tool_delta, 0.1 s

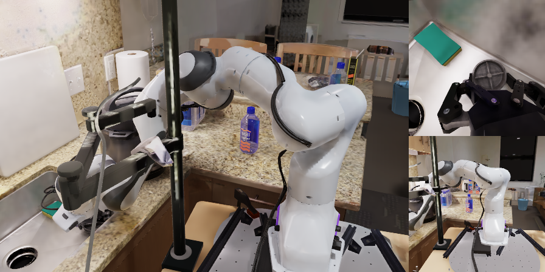R -370 811 987, -7 86 51, 99 0 13, 84. Camera 823, 0 43 90, 100 0 0

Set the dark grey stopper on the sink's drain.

R504502496500501500460
